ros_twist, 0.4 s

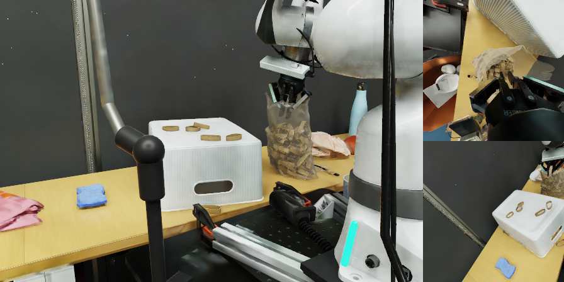R 508 -258 200, 24 -4 -97, 92 34 21, 19. Camera -262 457 372, 84 -49 -25, -50 -86 0

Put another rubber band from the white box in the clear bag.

twist: {linear: {x: -0.019, y: 0.004, z: 0.065}, angular: {x: 0.00, y: 0.00, z: 0.00}}
gripper: {position: 0.020}
